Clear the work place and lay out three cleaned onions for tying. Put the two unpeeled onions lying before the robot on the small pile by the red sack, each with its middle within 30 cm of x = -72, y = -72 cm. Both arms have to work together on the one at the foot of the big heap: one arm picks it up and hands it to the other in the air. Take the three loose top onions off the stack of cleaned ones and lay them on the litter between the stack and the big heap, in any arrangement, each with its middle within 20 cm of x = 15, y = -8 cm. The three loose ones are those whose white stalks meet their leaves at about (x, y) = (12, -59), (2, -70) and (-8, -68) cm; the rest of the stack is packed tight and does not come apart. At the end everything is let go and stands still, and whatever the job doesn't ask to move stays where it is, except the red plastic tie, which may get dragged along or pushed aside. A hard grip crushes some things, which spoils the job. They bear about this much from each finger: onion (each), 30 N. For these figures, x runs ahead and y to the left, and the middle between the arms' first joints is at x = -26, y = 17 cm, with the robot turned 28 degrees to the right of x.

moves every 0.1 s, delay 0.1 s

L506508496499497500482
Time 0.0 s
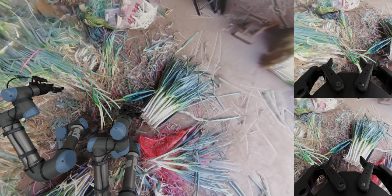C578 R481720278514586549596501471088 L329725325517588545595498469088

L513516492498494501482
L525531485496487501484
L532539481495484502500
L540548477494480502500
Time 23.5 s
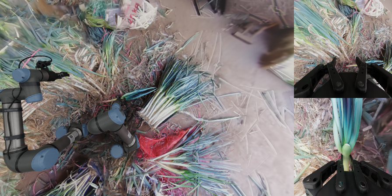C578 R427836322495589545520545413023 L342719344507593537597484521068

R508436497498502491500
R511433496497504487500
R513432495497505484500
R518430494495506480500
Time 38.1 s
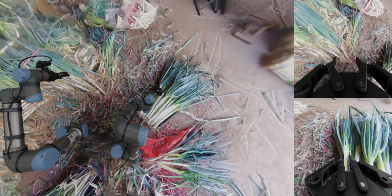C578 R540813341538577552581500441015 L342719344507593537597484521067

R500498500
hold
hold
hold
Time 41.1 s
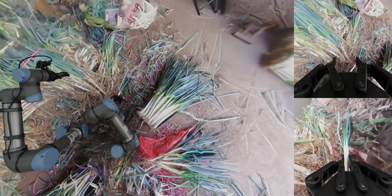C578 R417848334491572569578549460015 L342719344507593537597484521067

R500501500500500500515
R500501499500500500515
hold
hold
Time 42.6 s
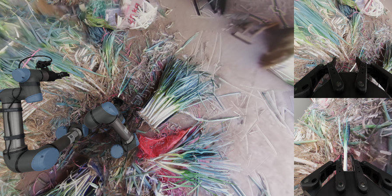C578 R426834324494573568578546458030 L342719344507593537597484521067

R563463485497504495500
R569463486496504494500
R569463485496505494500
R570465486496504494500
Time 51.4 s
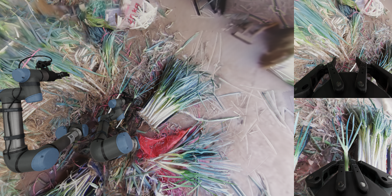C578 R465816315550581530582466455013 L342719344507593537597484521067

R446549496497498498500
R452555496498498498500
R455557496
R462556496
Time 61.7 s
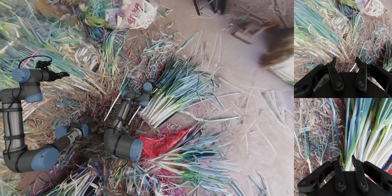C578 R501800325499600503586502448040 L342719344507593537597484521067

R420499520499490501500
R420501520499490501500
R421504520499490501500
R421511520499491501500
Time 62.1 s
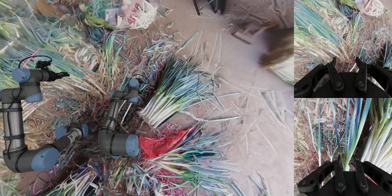C578 R472800332498600502592502460040 L342719344507593537597484521067

R422516520499492501500
R424524520499493501500
R426529520499493501500
R431537519499494501500
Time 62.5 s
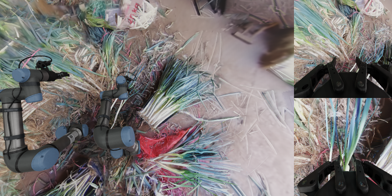C578 R445807339497600500595503469040 L342719344507593537597484521067

R434540519499495501500
R440547517499496501500
R443550517500497500500
R448556515500498500500
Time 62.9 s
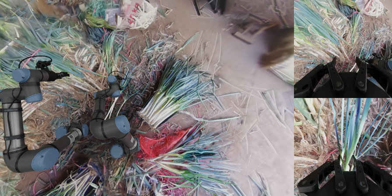C578 R422823346496600500597504474040 L342719344507593537597484521067

R451559515
R458559512
R462557511
R473544508
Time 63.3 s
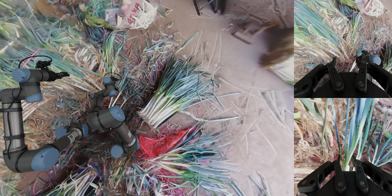C578 R406843351496600500597504475040 L342719344507593537597484521067

R480533506
R491516502
R496509501
R500502500499499500515
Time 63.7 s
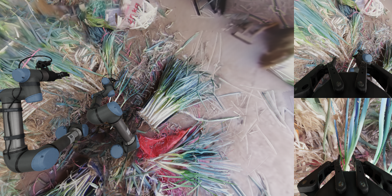C578 R401850352496600500597504475040 L342719344507593537597484521067

R500502500499499500515
R500502499499499500515
R501503499
R501502499
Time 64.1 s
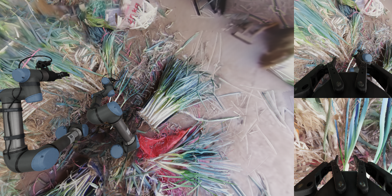C578 R401851352496600499597503476055 L342719344507593537597484521067

hold
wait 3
R500489500
R500477500
R501459500
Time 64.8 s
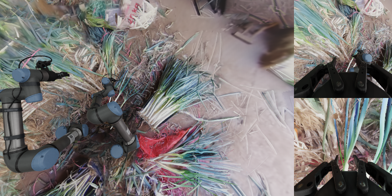C578 R401848352497600498597503476055 L342719344507593537597484521067

R501449501
R505443497
R509443494
R518439486501500500533
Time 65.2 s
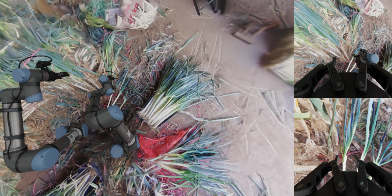C578 R403830350496600499597503476055 L342719344507593537597484521067

R525436480501500500533
R528438477501500500532
R527443478501500500519
R521458483500500500505
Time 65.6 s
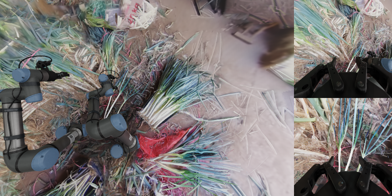C578 R412809343496600499597503476088 L342719344507593537597484521067

R516468487
R507484494
R502491498
R500498500
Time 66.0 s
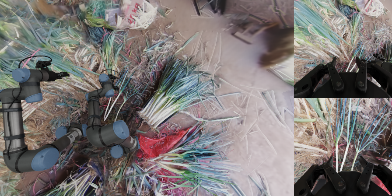C578 R416801340497600499597503476088 L342719344507593537597484521067

hold
hold
hold
hold
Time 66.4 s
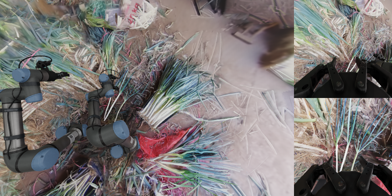C578 R416801340496600499597503476088 L342719344507593537597484521067

hold
hold
hold
hold
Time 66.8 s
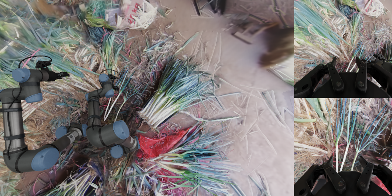C578 R416801340496600499597503476088 L342719344507593537597484521067

hold
hold
hold
hold
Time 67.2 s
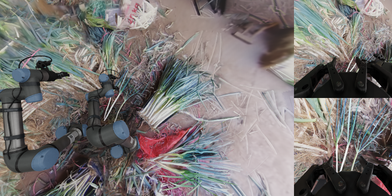C578 R416801340496600499597503476088 L342719344507593537597484521067

done
